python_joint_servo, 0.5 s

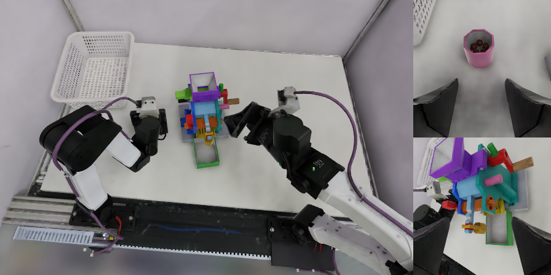R joints 45 50 39 -7 14 44, 248 -88 230, 83 47 -31, 21 -77 -60, 85. L joints -30 105 21 60 -40 -13, 358 213 29, 94 19 -30, 19 -98 -2, 63. Camera -122 -14 829, 46 2 -89, 7 -100 1
right.servo_j([0.777, 0.881, 0.674, -0.121, 0.244, 0.763])
right.gripper.move(0.085)
left.servo_j([-0.530, 1.825, 0.370, 1.046, -0.695, -0.223])
left.gripper.move(0.063)

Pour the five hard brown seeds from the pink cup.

left.servo_j([-0.528, 1.832, 0.374, 1.081, -0.726, -0.233])
left.gripper.move(0.064)
